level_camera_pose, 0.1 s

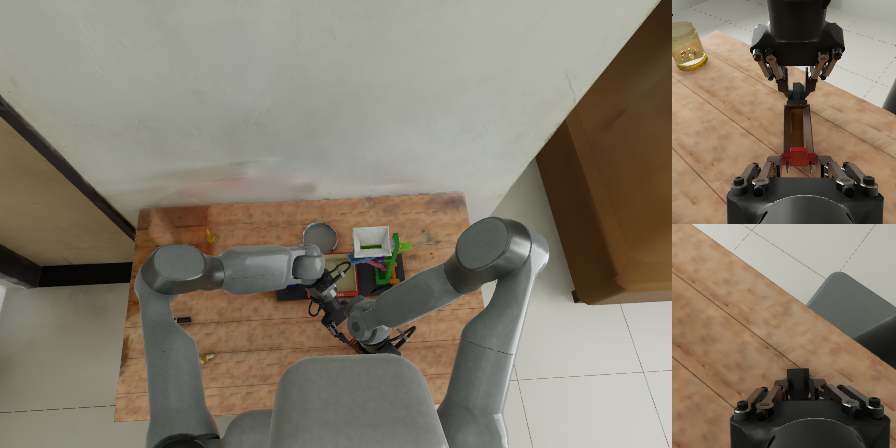R 127 1229 164, 17 97 -19, -75 0 -66, 25. L 54 1223 244, 47 71 -53, -74 0 -67, 37. Camera 1272, 0 90 44, 100 0 0
R532807291517597481425500434025 L514806311547571447426500433037

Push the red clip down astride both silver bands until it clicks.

R532807291517597481425500434000 L513807311547571448426500433000
